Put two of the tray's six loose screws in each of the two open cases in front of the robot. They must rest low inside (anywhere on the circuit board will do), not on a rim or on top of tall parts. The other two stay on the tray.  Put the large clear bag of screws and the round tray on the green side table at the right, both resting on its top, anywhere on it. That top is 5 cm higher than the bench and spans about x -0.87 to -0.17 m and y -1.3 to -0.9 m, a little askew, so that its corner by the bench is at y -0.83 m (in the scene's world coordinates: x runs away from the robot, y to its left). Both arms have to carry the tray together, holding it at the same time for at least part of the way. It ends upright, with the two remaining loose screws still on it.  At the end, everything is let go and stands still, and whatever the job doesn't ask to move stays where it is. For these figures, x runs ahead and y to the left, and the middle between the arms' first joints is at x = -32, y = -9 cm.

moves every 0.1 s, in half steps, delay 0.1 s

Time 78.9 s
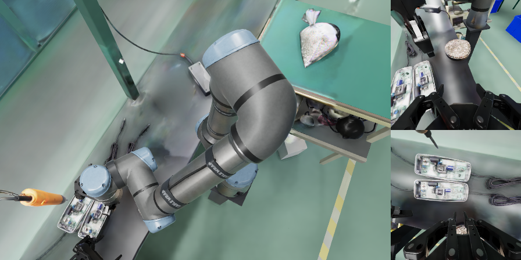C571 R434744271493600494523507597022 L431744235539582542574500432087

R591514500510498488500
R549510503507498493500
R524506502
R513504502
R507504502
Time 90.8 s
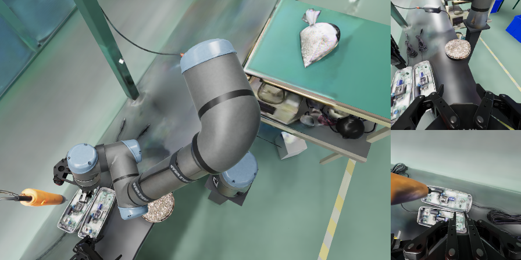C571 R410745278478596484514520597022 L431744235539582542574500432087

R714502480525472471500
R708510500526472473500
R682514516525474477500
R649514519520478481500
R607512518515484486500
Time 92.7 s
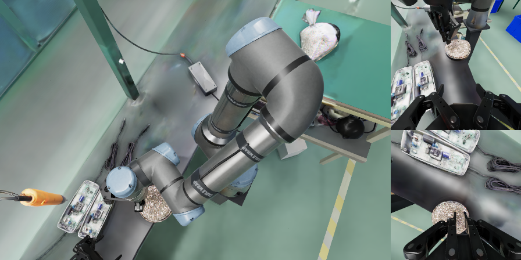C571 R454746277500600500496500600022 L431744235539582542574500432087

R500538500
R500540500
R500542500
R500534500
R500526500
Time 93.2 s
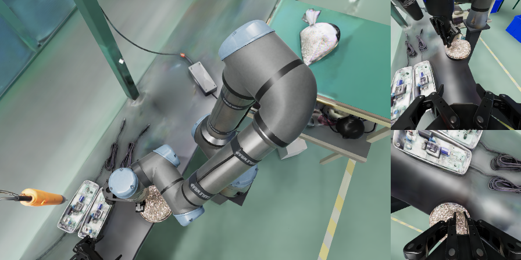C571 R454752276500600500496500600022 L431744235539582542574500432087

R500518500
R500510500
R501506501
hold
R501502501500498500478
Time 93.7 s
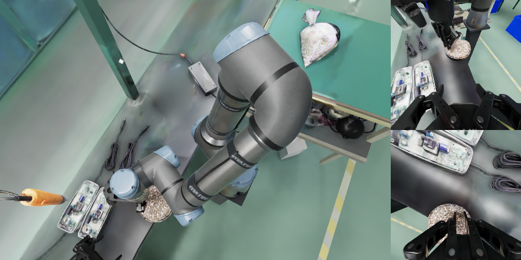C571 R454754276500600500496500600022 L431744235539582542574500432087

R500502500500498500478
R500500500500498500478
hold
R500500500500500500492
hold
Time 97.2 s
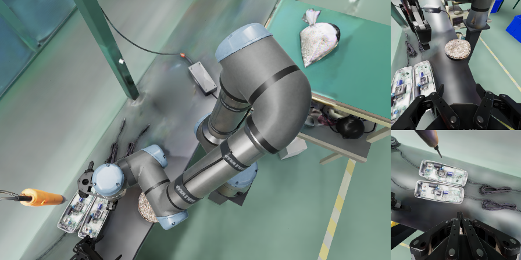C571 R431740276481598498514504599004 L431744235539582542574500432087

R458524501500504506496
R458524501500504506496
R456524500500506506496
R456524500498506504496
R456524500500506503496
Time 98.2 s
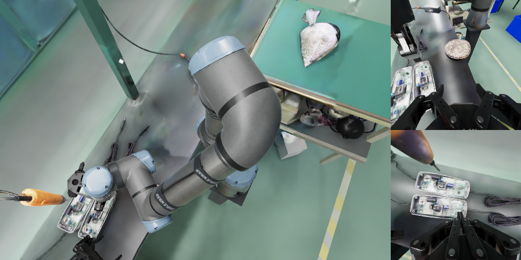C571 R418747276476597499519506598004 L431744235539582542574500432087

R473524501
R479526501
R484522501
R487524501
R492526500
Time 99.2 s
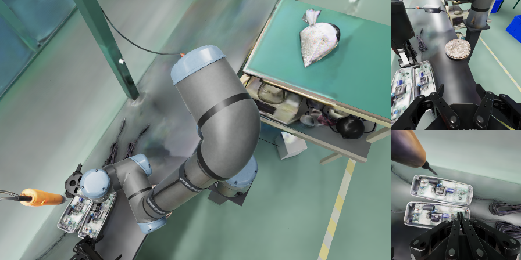C571 R413753276474597499520506598004 L431744235539582542574500432087

R501506501500502500507
R501504501500502500507
R501504501
hold
hold
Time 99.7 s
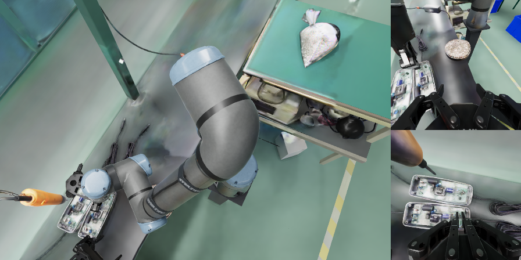C571 R413753276474597499520507598011 L431744235539582542574500432087

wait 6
R503484500
R503472500
R506456500500498500511
R504444499500498500511
R504452499500498500511
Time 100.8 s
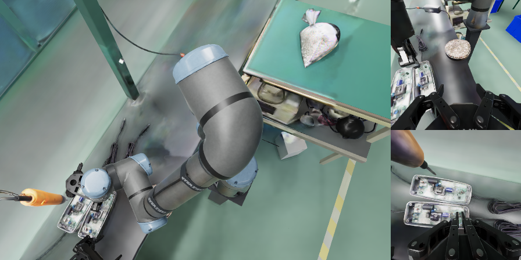C571 R414752276474597499521506598011 L431744235539582542574500432087

R501464499500500500511
R501478499
R499488499
R499492499
R499494499
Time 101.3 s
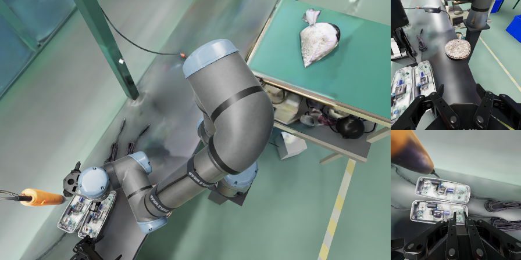C571 R414747276475597499520506598022 L431744235539582542574500432087

R499496499
hold
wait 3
R516498496499496499500
R558490486499490493500
R621484477502482484500
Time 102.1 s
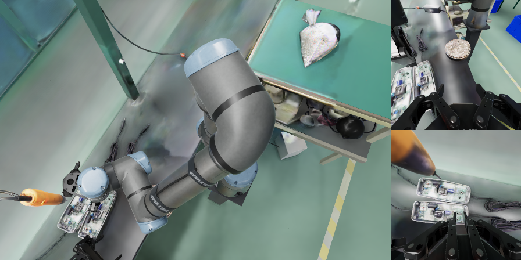C571 R415746276474597499520506598022 L431744235539582542574500432087

R689482474502472476500
R744486480505464468500
R706492488505472473500
R721504504507468472500
R716516520507470472500
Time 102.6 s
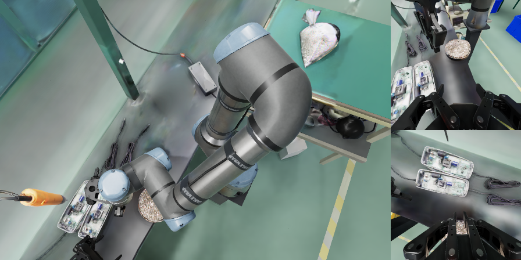C571 R437743272484599497509504600022 L431744235539582542574500432087

R707524531507470472500
R670526533506476478500
R618522527506482483500
R572516518503490489500
R538512511502494493500
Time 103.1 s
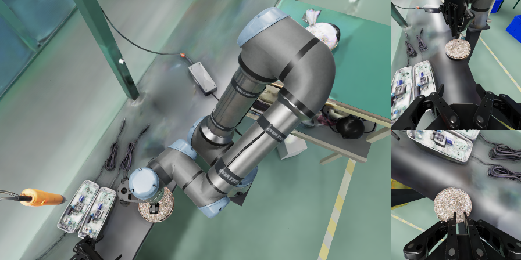C571 R466745275497600499495501600022 L431744235539582542574500432087

R520508506
R511506503
R507504502
R504502502
hold
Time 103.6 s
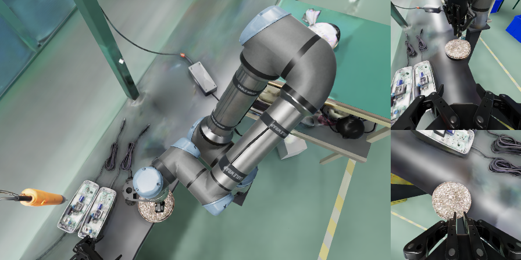C571 R471746276500600500492500600022 L431744235539582542574500432087

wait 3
R500510500
R500520500
R500530500
R500538500
R500540500
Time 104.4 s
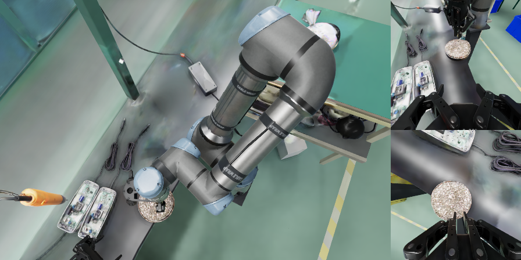C571 R471748276500600500492500600022 L431744235539582542574500432087

R501542499501502501500
R501534499
R501526499
R500518500
R500510500
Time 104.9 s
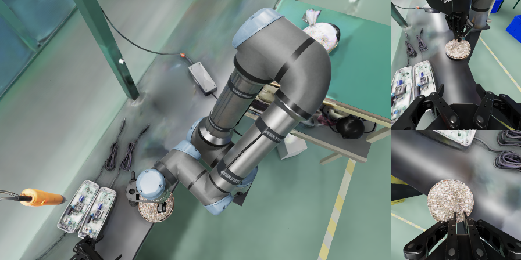C571 R471753276500600500493500600022 L431744235539582542574500432087

R499506499
hold
R499502499500500500478
R500500500500500500478
R500500500500500500478
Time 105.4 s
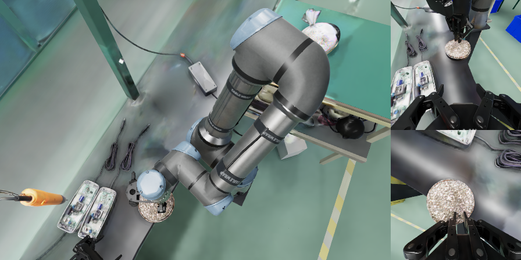C571 R471754276500600500493500600022 L431744235539582542574500432087

hold
R500500500500500500491
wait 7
R486478500500500503496
R473456501498500507496
R435430501499500517496
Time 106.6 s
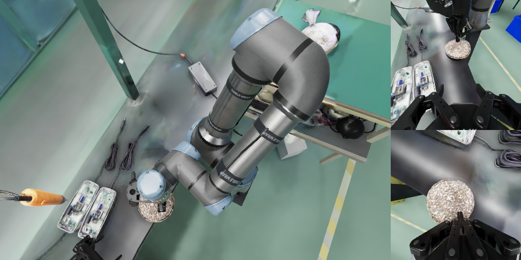C571 R471755276500600500493500600004 L431744235539582542574500432087

R402412498498500527496
R387408499499500531496
R381410499498500532496
R408432498499500525496
R439454499499500517496
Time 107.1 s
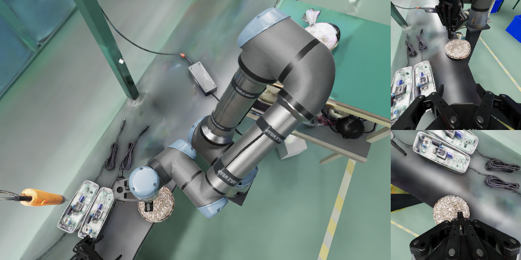C571 R458743276488599500493499600004 L431744235539582542574500432087

R465474500500500508496
R482486498
R490492498
R494494500
R497496500
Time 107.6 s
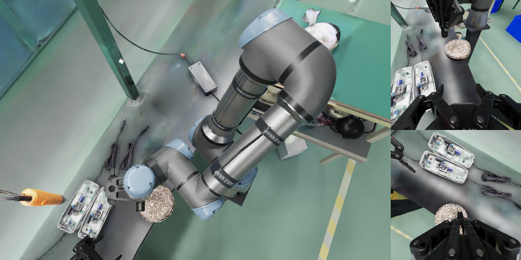C571 R452738276482598500493499600004 L431744235539582542574500432087

hold
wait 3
R492502497
R465502492500500503496
R427506486498500504496
R385514482498500507496
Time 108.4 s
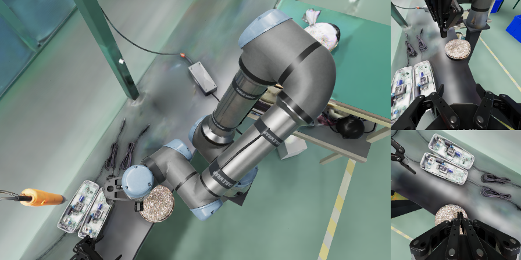C571 R450738276482598500493499600004 L431744235539582542574500432087

R346528485498500510496
R325544491500500511496
R317556501500500511496
R333562511500500511496
R366556515500500508496
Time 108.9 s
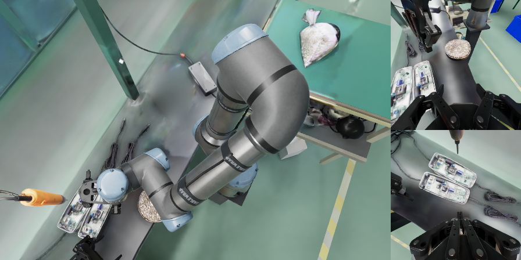C571 R429742274478597499493499600004 L431744235539582542574500432087

R410542513500500506496
R447526508
R472514505
R487508501
R494504500
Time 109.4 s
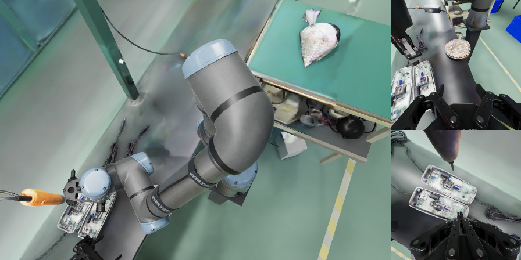C571 R415748275475597499493499600004 L431744235539582542574500432087

hold
hold
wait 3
R500506500
R500514500
R500520500
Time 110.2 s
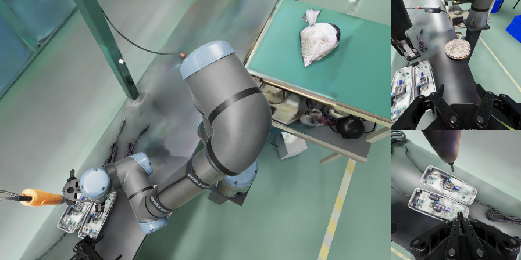C571 R415748275474597499493499600004 L431744235539582542574500432087

R501526501
R501528501
R501530501
R501524501
R501516501
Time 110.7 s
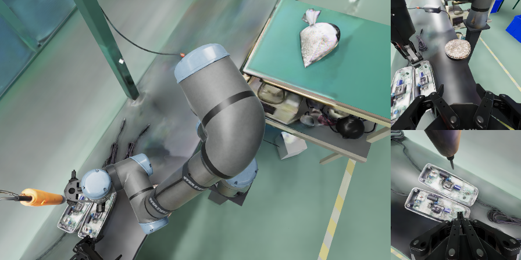C571 R414752275474597499493499600004 L431744235539582542574500432087

R501510501500500500514
R501506501500500500507
R501504501500500500507
R503504503500500500507
R503502503
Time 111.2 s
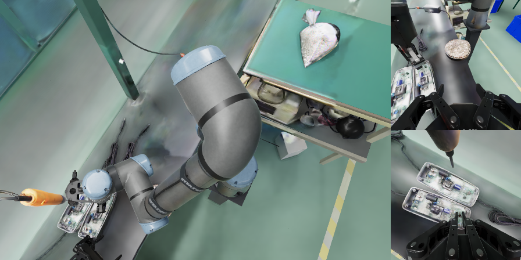C571 R414753275474597499493500600013 L431744235539582542574500432087

hold
hold
hold
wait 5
R506470500501500501500
R511442500
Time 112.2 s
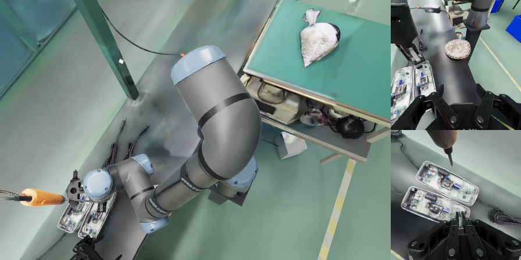C571 R415753276474597499493499600011 L431744235539582542574500432087

R544418503514502515500
R573400502523502525500
R603396508534504537500
R621396510541504544500
R631398511542504548500
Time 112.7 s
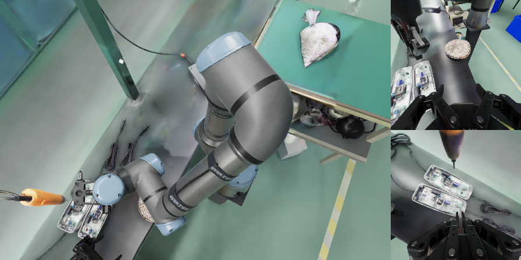C571 R423741276467594507494490599011 L431744235539582542574500432087

R635398513545502551500
R635398513544502552500
R628404514542502551500
R597422510534500542500
R587426511531500539535
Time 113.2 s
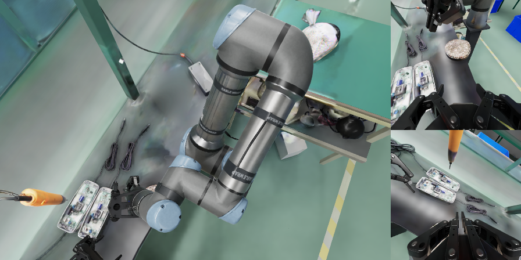C571 R443727277447580528501467594011 L431744235539582542574500432087

R585428511530500538535
R563440506523500530535
R541456506515498522534
R521472502508498514521
R508484500503498509506
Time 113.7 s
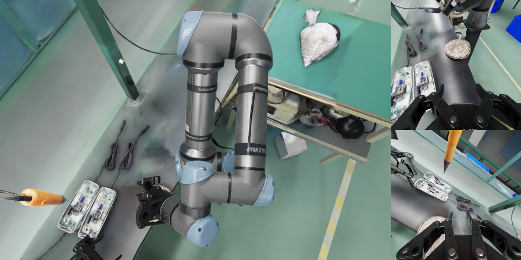C571 R455718278435566539508455589039 L431744235539582542574500432087

R504492499
R501496499
hold
hold
hold
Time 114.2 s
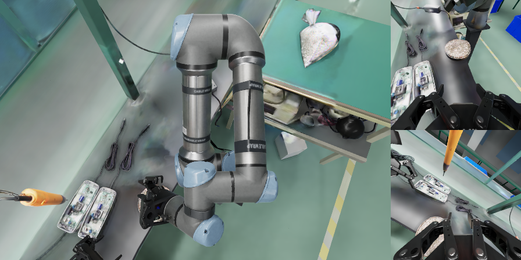C571 R456716279432563539509454589045 L431744235539582542574500432087

hold
hold
R500502497501500499500
R505508487507498496500
R511516476514496495500
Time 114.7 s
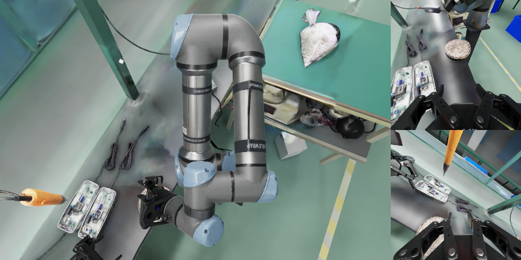C571 R456716278432563539509455589045 L431744235539582542574500432087

R520528460524492494500
R529538446534490493500
R539550433543486490500
R549562427551484490500
R559574426558482489500
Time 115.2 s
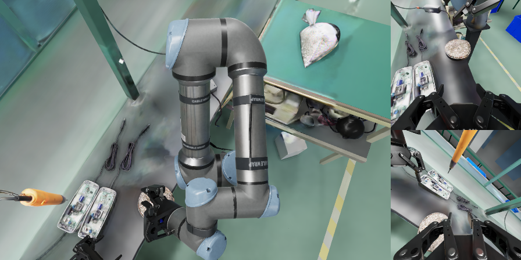C571 R459721272433560544503443582045 L431744235539582542574500432087

R566584427564480492500
R573590435568480494500
R577594445572480498500
R576596459575482501500
R575596471575484504500
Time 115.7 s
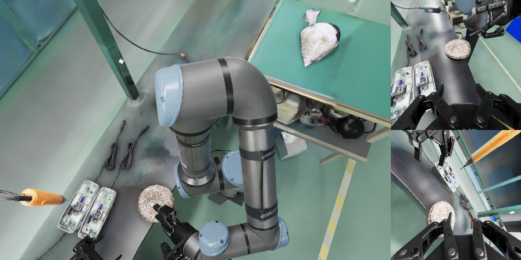C571 R467732262431548554494422562045 L431744235539582542574500432087

R570592487572484507500
R565586499569486509500
R556578510565486513500
R547568519559488516500
R537558522553490516500
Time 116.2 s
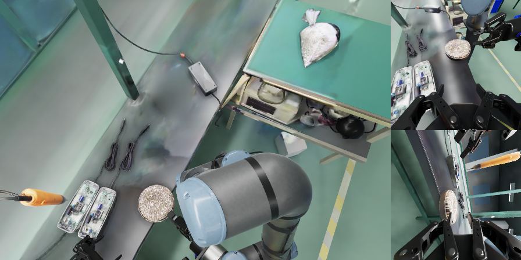C571 R478746259425524562492404528045 L431744235539582542574500432087

R529546525545492516500
R520536522535494514500
R515524519525496509500
R509514513517496506500
R505506509510498505500
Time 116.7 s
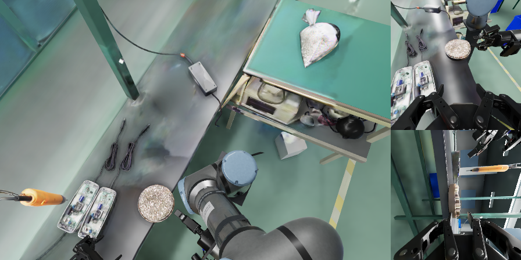C571 R483754262421503561499400503045 L431744235539582542574500432087

R503502503
hold
hold
hold
L500502500499502501500
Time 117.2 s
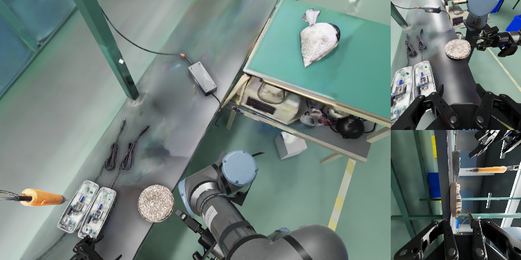C571 R483755262421500561500400500045 L431744235539582542574500432087

L503504506496512504500
L504508513491528511500
L506510524488546519500
L507514537483564529500
L509516557483580538500
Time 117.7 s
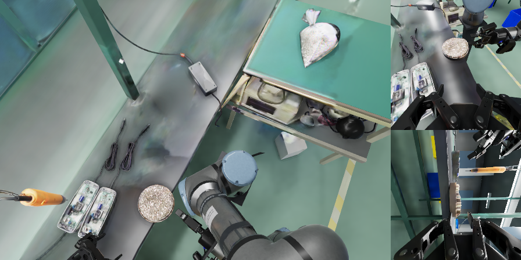C571 R483754262421499561500400500045 L432744235539584538569500427087

L512518577482592545500
L517520600483600549500
L526520624484604553500
L536518641488604555500
L550516653494602555500
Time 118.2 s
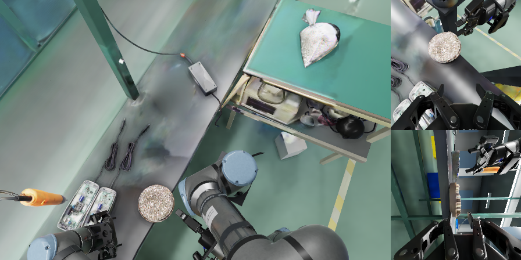C571 R483754262421499561501400500045 L434747245532594513530503405087

L563514655497594552500
L572512647500582547500
L569508627502568537500
L558506597502550528500
L540504564502532517500
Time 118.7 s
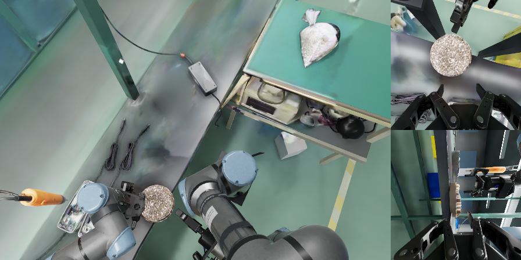C571 R483754262421499561500400500045 L443750269506600500477501403087

L524502538501518510500
L513500520500510506500
L507500510
L503500506
hold
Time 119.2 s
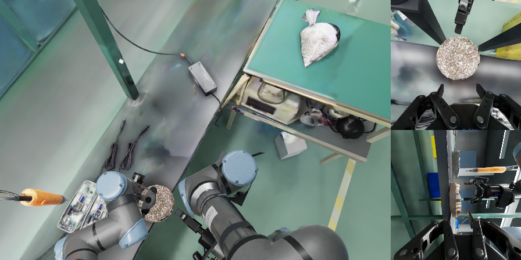C571 R483754262421500561500400500045 L447750275500600500467500406087

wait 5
R500506503 L499510499
R500512503 L499522499
R497518506 L497532500
R496520507 L499540499
R493520510 L500544500
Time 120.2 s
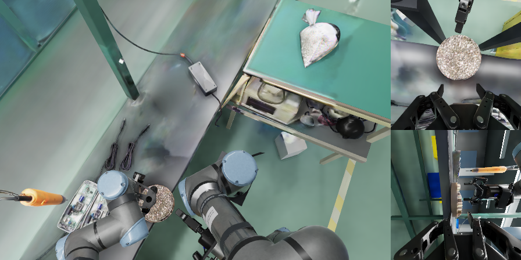C571 R483755263421500561500400500045 L447751275500600500466500406087

R488518511 L500544500
R485514514 L500546500
R484510515 L500546500
R481506515 L501542499
R480502516 L504540496
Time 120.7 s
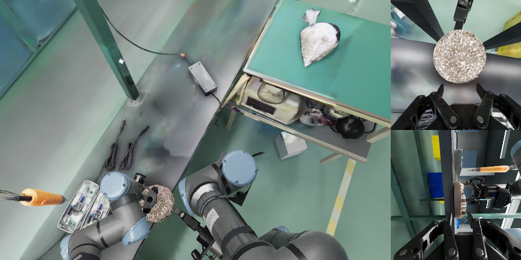C571 R482758264421500561500400500045 L446758276500600500466500406087

R480502516 L509528495
R480500516 L513520493
R480500516 L516512493
R480500516 L519508494
R480500516 L523504489
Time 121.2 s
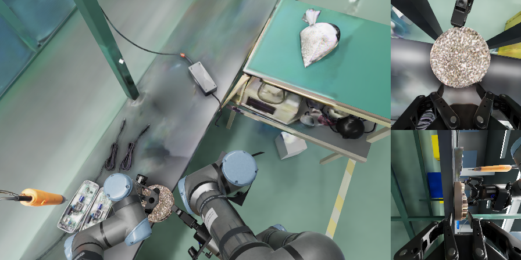C571 R479758266421500561500400500045 L447762275500600500466500406087

R480500516 L527502488
R484500512 L522502491
R490500510 L517500492
R494500505 L511500495
R497500503 L507500496
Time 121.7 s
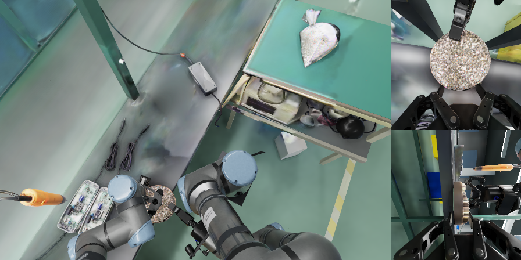C571 R476758268421500561500400500045 L450762274500600500466499406087

R497500503500500500460 L506500497
R499500501500500500460 L506500497
R499500501500500500460 L504500496
L504500496
R500500500500500500468 L503500497
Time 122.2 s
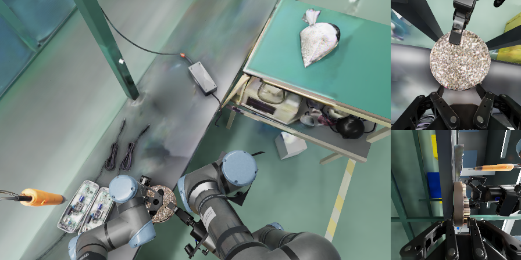C571 R476758269421500561500400500030 L450762274500600500466499406087

R500500500500500500471 L503500497
R500500500500500500471
R500500500500500500471
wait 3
L503502497
L501490499
L499478499
L497466500
L493456501
